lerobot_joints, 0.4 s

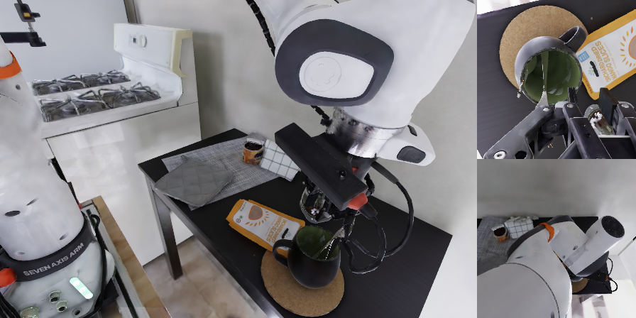R joints -7 2 -32 -134 14 130 -36, 397 -272 192, 4 20 -98, 21 96 20, 30. Camera 71 -422 511, 55 64 -54, 76 -65 1
{"j1.pos": -6.9, "j2.pos": 1.5, "j3.pos": -31.7, "j4.pos": -134.4, "j5.pos": 14.1, "j6.pos": 130.1, "j7.pos": -36.4, "grip.pos": 33}

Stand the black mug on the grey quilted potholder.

{"j1.pos": -6.8, "j2.pos": 6.7, "j3.pos": -30.0, "j4.pos": -136.3, "j5.pos": 19.6, "j6.pos": 136.0, "j7.pos": -39.9, "grip.pos": 34}
